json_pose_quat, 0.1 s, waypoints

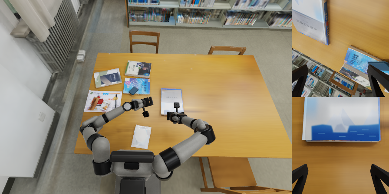R 419 -293 124, 51 -1 -86, -1 -100 0, 89. L 500 -66 183, 51 -36 -78, -7 89 -45, 88. Camera -117 -45 1287, 52 -1 -85, 2 -100 2
{"right": {"position": [0.419, -0.293, 0.124], "rotation": [0.003, 0.965, -0.005, 0.264], "gripper": 0.089}, "left": {"position": [0.500, -0.066, 0.183], "rotation": [0.248, -0.095, 0.939, -0.216], "gripper": 0.088}}

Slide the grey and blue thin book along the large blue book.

{"right": {"position": [0.416, -0.293, 0.128], "rotation": [0.004, 0.965, -0.006, 0.264], "gripper": 0.090}, "left": {"rotation": [0.248, -0.095, 0.941, -0.212], "gripper": 0.090}}
